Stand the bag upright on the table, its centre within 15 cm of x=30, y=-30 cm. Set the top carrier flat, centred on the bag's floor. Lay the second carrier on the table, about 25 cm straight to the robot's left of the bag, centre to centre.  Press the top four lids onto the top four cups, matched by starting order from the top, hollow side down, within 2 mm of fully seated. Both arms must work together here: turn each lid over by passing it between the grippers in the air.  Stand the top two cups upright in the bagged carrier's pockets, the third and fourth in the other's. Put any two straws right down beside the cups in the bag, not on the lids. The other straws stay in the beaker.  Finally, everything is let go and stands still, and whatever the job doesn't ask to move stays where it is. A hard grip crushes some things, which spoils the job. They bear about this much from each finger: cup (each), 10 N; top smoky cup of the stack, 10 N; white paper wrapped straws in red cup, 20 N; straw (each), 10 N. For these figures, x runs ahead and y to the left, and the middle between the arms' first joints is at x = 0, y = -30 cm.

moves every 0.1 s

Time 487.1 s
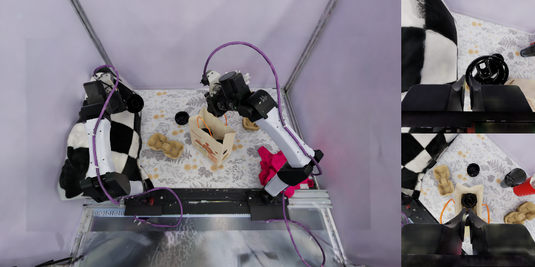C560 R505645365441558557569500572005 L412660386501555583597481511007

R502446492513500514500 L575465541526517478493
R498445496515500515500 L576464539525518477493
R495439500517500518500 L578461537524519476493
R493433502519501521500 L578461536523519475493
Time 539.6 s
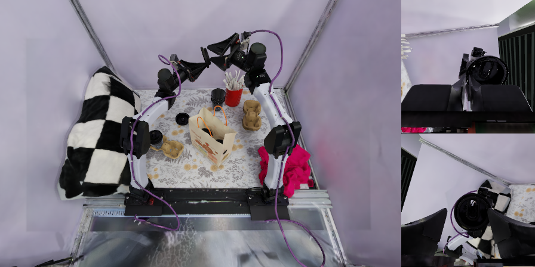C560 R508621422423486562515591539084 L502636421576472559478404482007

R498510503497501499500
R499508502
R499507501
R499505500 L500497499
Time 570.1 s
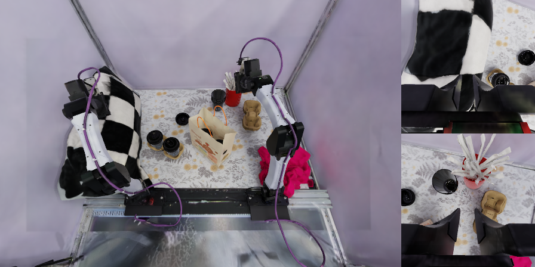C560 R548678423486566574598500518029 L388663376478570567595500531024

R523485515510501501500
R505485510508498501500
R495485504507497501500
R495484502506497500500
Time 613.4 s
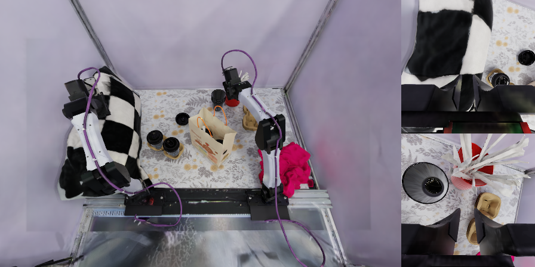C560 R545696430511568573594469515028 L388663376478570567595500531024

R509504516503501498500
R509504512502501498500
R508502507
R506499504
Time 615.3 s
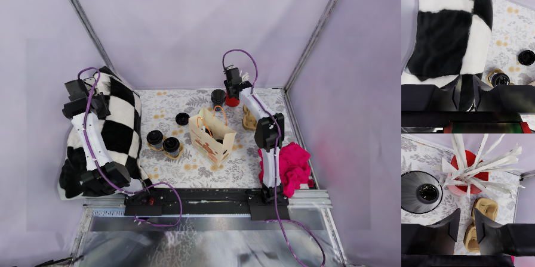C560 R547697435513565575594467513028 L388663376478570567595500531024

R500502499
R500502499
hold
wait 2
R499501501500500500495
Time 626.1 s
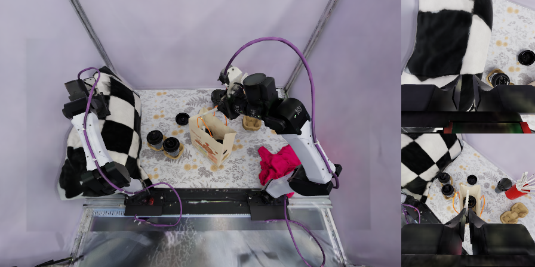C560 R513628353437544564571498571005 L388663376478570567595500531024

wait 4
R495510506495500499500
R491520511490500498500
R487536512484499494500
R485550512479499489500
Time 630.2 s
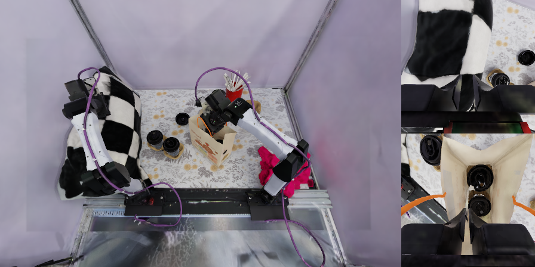C560 R505682359456585529570513570005 L388663376478570567595500531024

R495525505495498494500
R494525505495498494500
R494524505496498495500
R495520505497499496500
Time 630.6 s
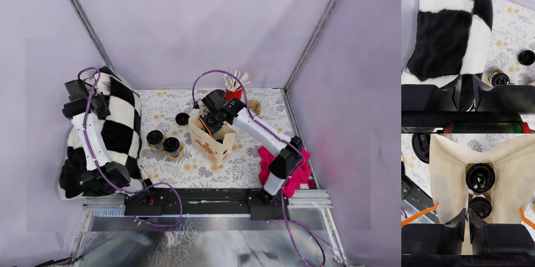C560 R504687360459587526570513570005 L388663376478570567595500531024

R495516504498499497500
R497514502498499497500
R498513501497499497500
R499513501497499497500
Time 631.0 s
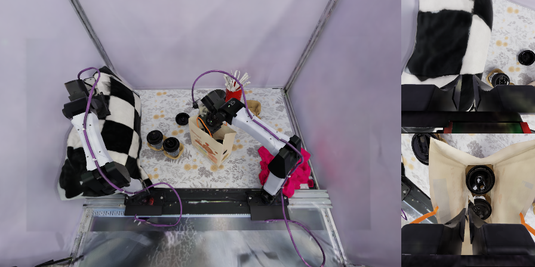C560 R503687361458587526570513570005 L388663376478570567595500531024

R499513500497499496500
R499512500497499497500
R499511500498499497500
R500506499
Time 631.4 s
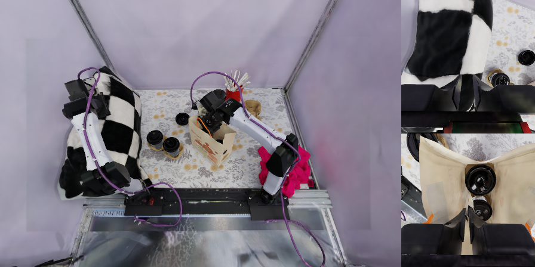C560 R503690361460588524570513570005 L388663376478570567595500531024

R501502499
R501502499
R501502499
R501502498
R501502499
R501502499
R502501499
R501501499
R502501499
R501501499
R501501499
R501501499
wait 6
R501501499499500499515
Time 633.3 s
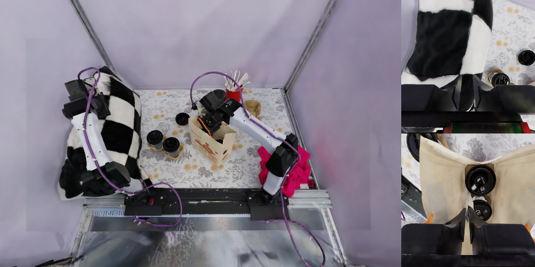C560 R503690361460589524570513570006 L388663376478570567595500531024

R501501499499500499515
R500500500500500500513
R497494502502500502500
R496490503504500504500
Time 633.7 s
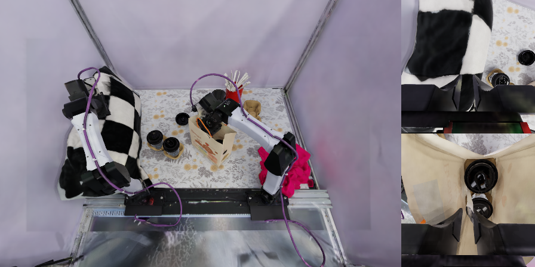C560 R504693360463591520570513570019 L388663376478570567595500531024

R497490503504500504500
R497491504503500503500
R497491503503500503500
R497491503503500503500
R499482500503500503500
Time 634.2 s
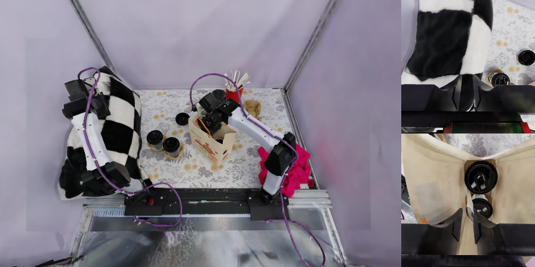C560 R504692360462590521570513570020 L388663376478570567595500531024

R502473498503500503500
R507460494503500502500
R512454489502500500500
R521453483507501500500
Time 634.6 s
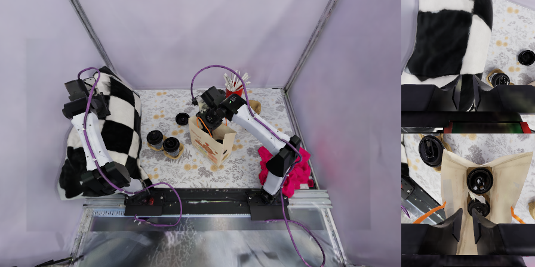C560 R503680361457586527569512571020 L388663376478570567595500531024

R527455480513501500500
R531455480517502501500
R527453483519502503500
R520453490517503505500
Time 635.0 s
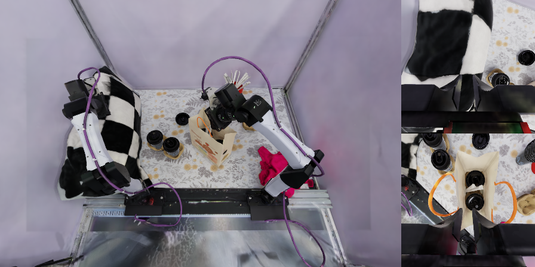C560 R511660355450575544569504572020 L388663376478570567595500531024

R514454498515503507500
R507454503513502508500
R504450504514502510500
R504456504513502510500
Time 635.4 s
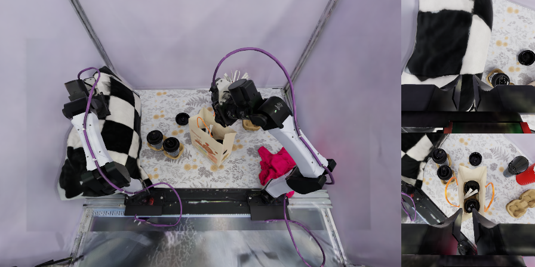C560 R513645354443562554570501572020 L388663376478570567595500531024

R504463503511502509500
R502468505510502509500
R499469507510501508500
R498473508509501508500
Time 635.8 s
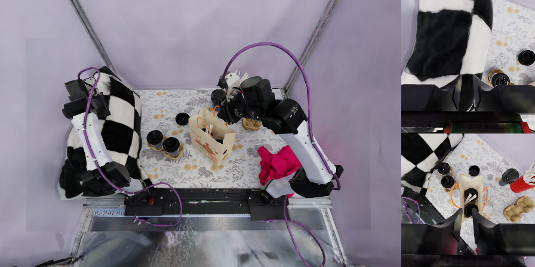C560 R515635352438551559570501572020 L388663376478570567595500531024

R497475508509501507500
R497480508507501506500
R497484508506501505500
R497489508504501503500
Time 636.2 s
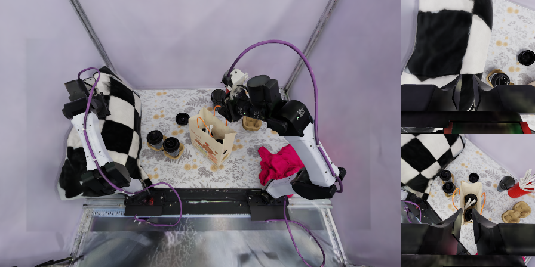C560 R515630352435544562569500572020 L388663376478570567595500531024

R496493508503502502500
R496496508
R496497508
R497497508
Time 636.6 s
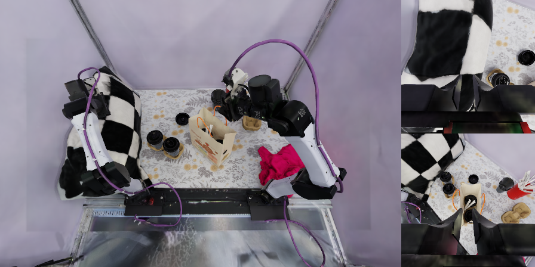C560 R515629352435543563569500572020 L388663376478570567595500531024

R497498508
R497498507
R497499506
R497501505
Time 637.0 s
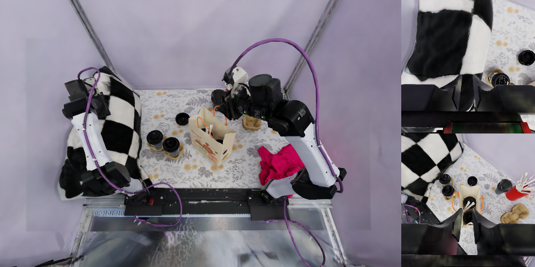C560 R515627353435541564570499571020 L388663376478570567595500531024

R497503504
R498504502
R499503501
R500502500
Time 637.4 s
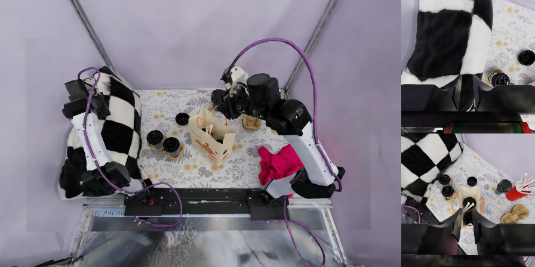C560 R514628354436541564571499571020 L388663376478570567595500531024

hold
hold
hold
hold
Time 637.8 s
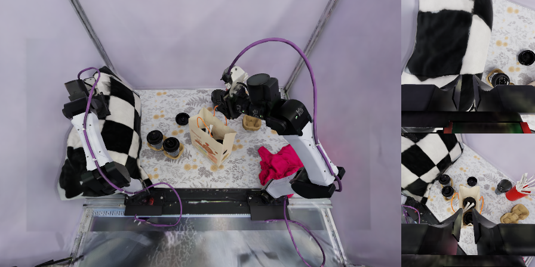C560 R514628354436541565571499571020 L388663376478570567595500531024

hold
hold
hold
hold
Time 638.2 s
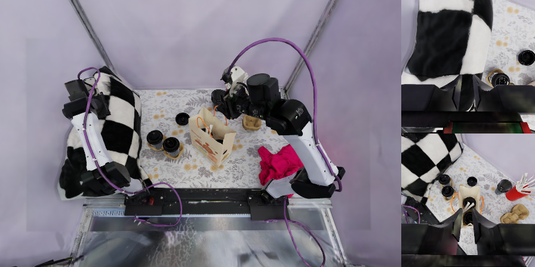C560 R514628354436541565571499571020 L388663376478570567595500531024

hold
hold
hold
hold
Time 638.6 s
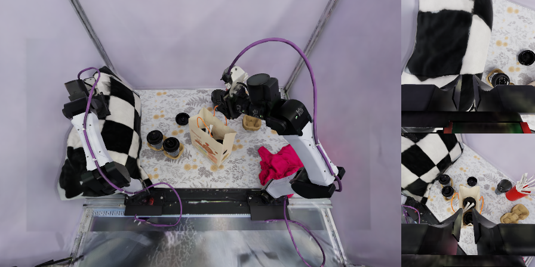C560 R514628354436541565571499571020 L388663376478570567595500531024

done
